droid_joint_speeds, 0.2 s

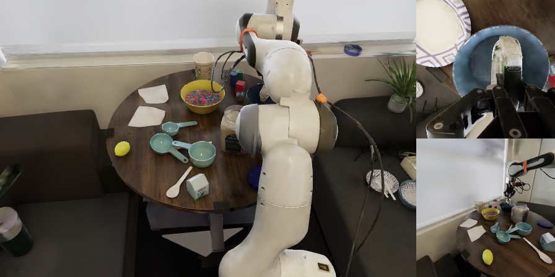R joints -6 30 -4 -68 0 101 25, 713 -120 142, 5 -3 -100, 56 83 1, 20. Camera -306 171 897, 70 -4 -71, -6 -100 0

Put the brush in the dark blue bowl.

[-0.10, 0.10, 0.00, 0.11, 0.04, 0.01, -0.06, 1.00]
